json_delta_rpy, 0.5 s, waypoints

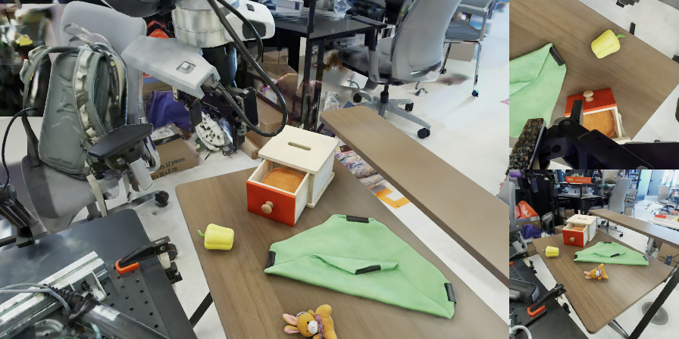R 462 129 268, 6 11 -99, -41 91 7, 88. Camera 265 -365 579, 39 71 -59, 88 -48 0

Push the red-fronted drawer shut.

{"arm": {"position": {"x": 40.9, "y": -17.5, "z": -38.5}, "rotation": {"roll": -1.5, "pitch": -3.8, "yaw": 6.0}}}
